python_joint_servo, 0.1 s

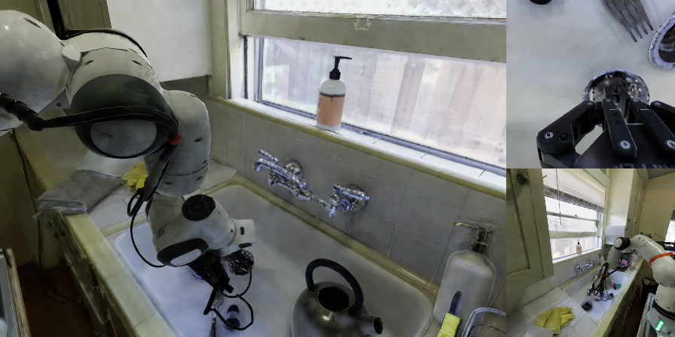R joints -26 61 19 -122 -1 206 -27, 579 -17 -118, 45 14 -88, -14 99 8, 14. Camera 175 -534 555, 58 67 -47, 76 -65 1
arm.servo_j([-0.447, 1.068, 0.331, -2.138, -0.012, 3.602, -0.465])
arm.gripper.move(0.014)

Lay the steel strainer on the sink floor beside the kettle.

arm.servo_j([-0.437, 1.098, 0.323, -2.108, -0.010, 3.600, -0.469])
arm.gripper.move(0.030)
